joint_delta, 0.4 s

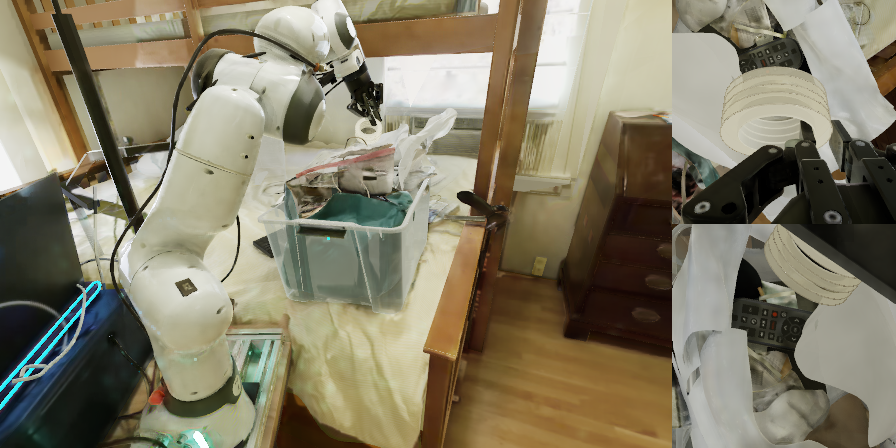R joints 44 33 41 -63 -42 101 135, 689 -338 434, 13 -38 -91, 58 -72 38, 15. Camera -413 -287 672, 88 7 -47, 5 -100 -6

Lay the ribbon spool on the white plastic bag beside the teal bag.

R496489504491505494502485
